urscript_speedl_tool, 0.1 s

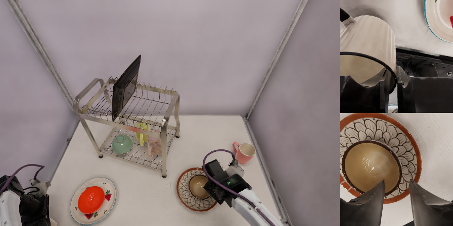R 183 764 261, 20 89 41, 71 16 -69, 33. L -483 776 148, 5 100 6, 94 -7 33, 7. Camera 877, 0 72 69, 100 0 0

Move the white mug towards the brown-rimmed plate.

speedl(in_tool([0.000, 0.000, 0.000, 0.00, 0.00, 0.00]), a=5) # right
rq_move(158) # right
speedl(in_tool([0.018, 0.165, -0.133, 0.19, 0.04, 0.77]), a=5) # left
rq_move(255) # left
